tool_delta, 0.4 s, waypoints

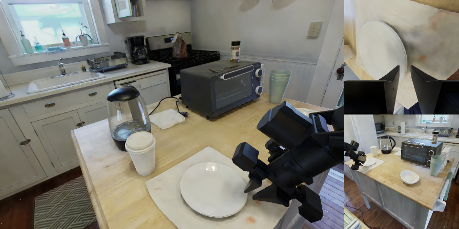R 157 366 279, -46 86 24, 74 51 -44, 19. Camera 409, -4 46 89, 100 9 0

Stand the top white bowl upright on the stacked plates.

R514502456500501504501
